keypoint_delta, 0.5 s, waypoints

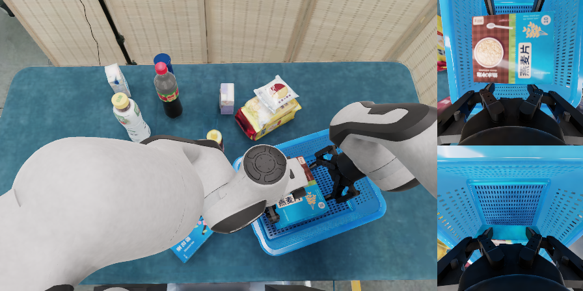R 270 769 209, -39 91 -11, 30 1 -96, 78. L 116 764 164, 13 99 4, 31 0 -95, 78. Camera 851, 0 92 38, 100 0 0

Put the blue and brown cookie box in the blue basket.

R482548498488496495497495488 L524544500509499509510499500
